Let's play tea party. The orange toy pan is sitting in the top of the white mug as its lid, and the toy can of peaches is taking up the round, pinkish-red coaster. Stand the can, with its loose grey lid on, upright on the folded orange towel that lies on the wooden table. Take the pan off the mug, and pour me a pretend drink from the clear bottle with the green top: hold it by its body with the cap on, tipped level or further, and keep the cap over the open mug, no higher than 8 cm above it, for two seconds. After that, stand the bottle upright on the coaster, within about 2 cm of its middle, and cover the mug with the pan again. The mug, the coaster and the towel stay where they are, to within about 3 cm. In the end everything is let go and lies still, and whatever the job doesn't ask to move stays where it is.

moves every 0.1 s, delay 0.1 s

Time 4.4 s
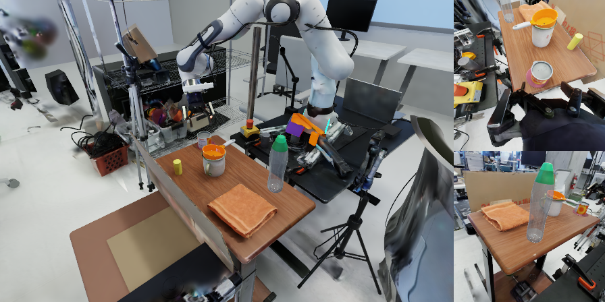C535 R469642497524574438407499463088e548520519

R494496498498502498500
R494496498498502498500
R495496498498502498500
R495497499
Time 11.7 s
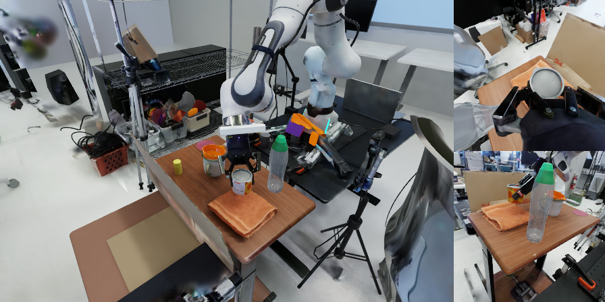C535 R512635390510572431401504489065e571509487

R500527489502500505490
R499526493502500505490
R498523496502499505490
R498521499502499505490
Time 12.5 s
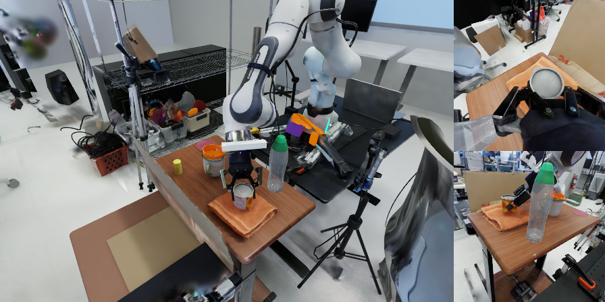C535 R513645385509571431400504491065e566516482

R499506503502499505490
R499509503503499505490
R500512503503499505490
R501513503502499504490
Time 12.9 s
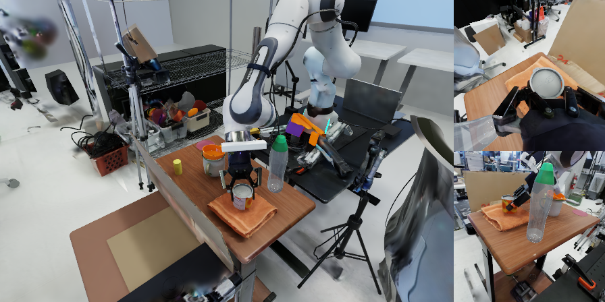C535 R512646385508572431400503491065e566516482

R501513502502499503490
R500512502502499503490
R499510502502499503490
R499508502502499503490
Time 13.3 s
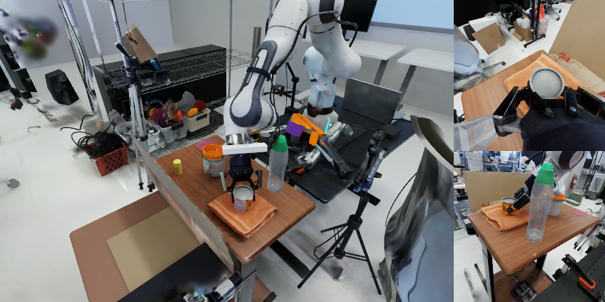C535 R513648385508572431400503491065e565517481

R499507502502499503490
R499507502502499503490
R499507502502499503490
R500507503502499503490
R500507503502499503490
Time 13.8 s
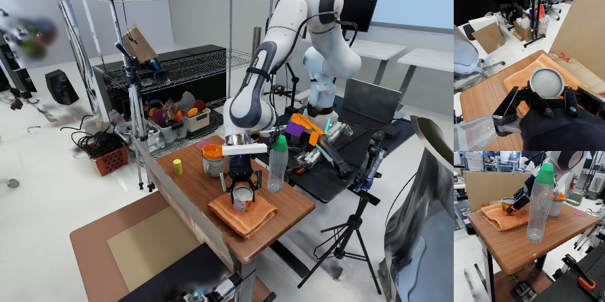C535 R512648385508572431400502491065e565518481

R500506503
R500506503
R500505503
R500505503
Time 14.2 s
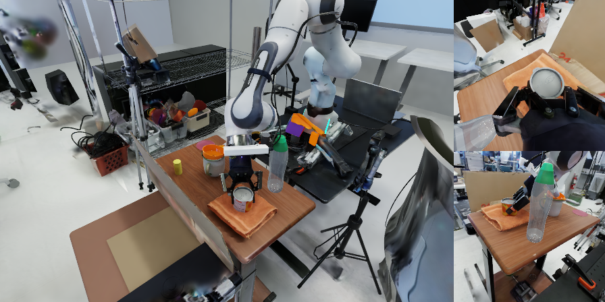C535 R512649385507573432400500490065e565518480

R500504503
R500504503500500500524
R500504503500500500524
R500504503500500500524
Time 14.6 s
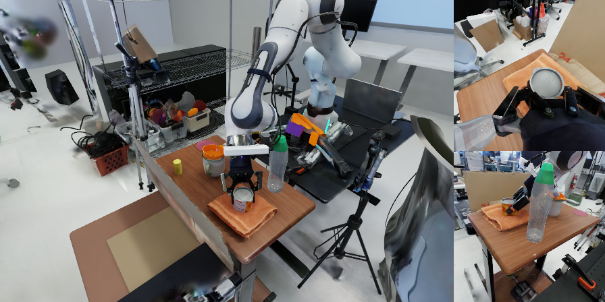C535 R512649385507573432400500490067e565518480

R500503502500500499517
R500497499500500499508
R499492497
R499491496
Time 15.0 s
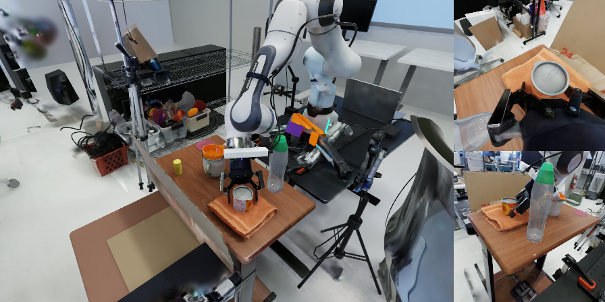C535 R512652387507574433400500490088e565519480

R501492498
R502494500
R503496501
R503496502
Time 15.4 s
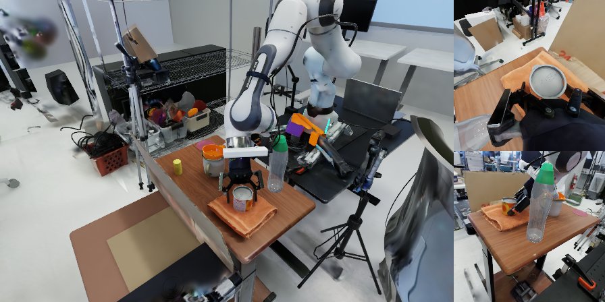C535 R512651385506573432400499490088e565519480

R503497502
R502485510
R501473518
R495459532501502500500
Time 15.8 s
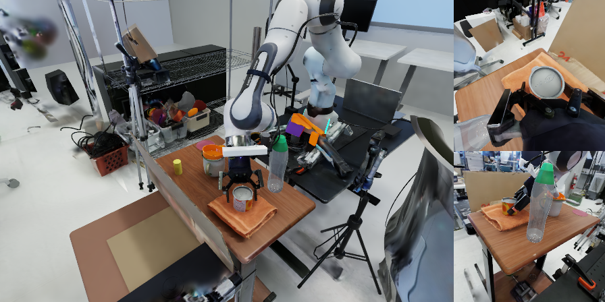C535 R511649386507573432400500490088e566517481

R490448543501505499500
R486451547502508499500
R485459548502510498500
R485468546502510498500
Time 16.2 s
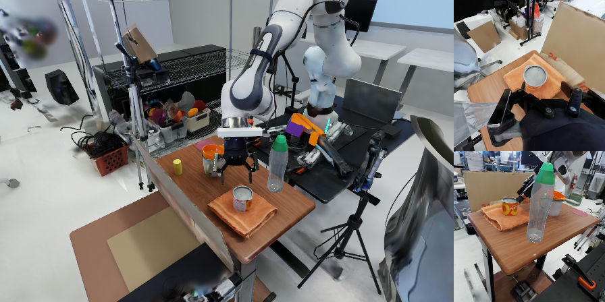C535 R506636395502574433400500496088e571509487

R492481534502507498500
R493485535503508498500
R493486537503510498500
R491484543504512498500
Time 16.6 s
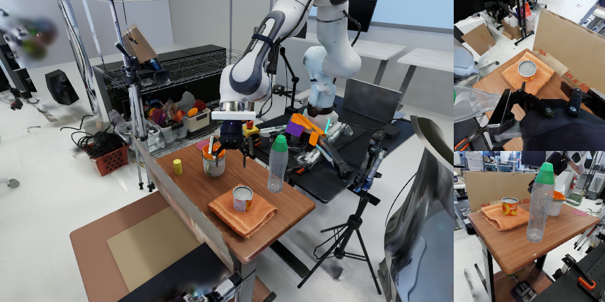C535 R501629405497576435400502506088e576503493

R492487535503510500500
R497488539504512500500
R501491542505514500500
R504493545506515500500
